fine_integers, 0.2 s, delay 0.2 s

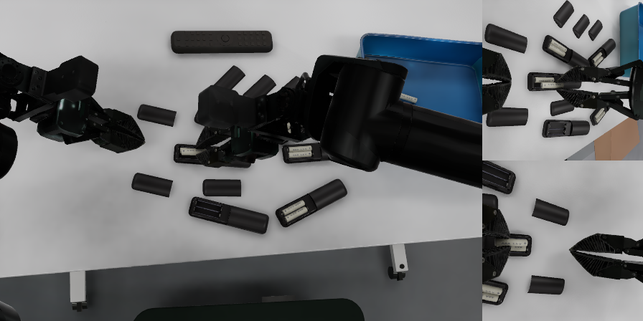R 454 149 46, 8 50 -86, 100 -4 7, 10. L 471 258 53, -7 -73 -68, -100 10 1, 0. Camera 161 220 872, 31 -16 -94, -6 -99 14
45359,14878,4647,-19731,-19302,-6133,954,47135,25809,5300,16408,-18034,7066,0

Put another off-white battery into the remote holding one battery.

45357,14901,4685,-19727,-19304,-6120,0,47132,25808,5305,16413,-18034,7057,0
